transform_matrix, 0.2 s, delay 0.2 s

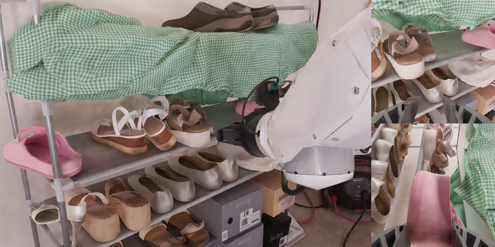R 369 -116 65, 56 82 -9, 5 7 100, 30. L 248 240 102, 87 -39 -29, -41 -91 1, 29. Camera -169 640 295, 81 -51 -29, -53 -85 1
right matrix: -0.828 0.045 0.559 0.369 0.561 0.072 0.825 -0.116 -0.003 0.996 -0.085 0.065; gripper: 0.030
left matrix: 0.266 -0.409 0.873 0.248 -0.110 -0.912 -0.394 0.240 0.958 0.009 -0.288 0.102; gripper: 0.029

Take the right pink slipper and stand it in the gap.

right matrix: -0.833 0.088 0.546 0.449 0.553 0.140 0.822 -0.102 -0.004 0.986 -0.165 0.063; gripper: 0.000
left matrix: 0.284 -0.183 0.941 0.254 -0.048 -0.983 -0.176 0.345 0.958 0.005 -0.288 0.098; gripper: 0.030
